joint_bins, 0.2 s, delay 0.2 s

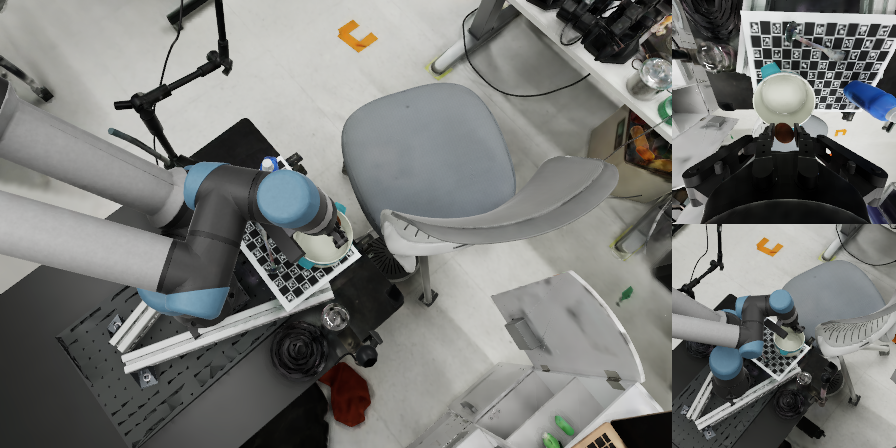R joints -231 -129 149 -118 -79 129, 290 -69 310, 24 1 -97, -2 100 1, 30. Camera 157 -263 1160, 16 21 -97, 79 -61 0

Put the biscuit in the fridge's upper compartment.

127 138 122 121 126 134 59
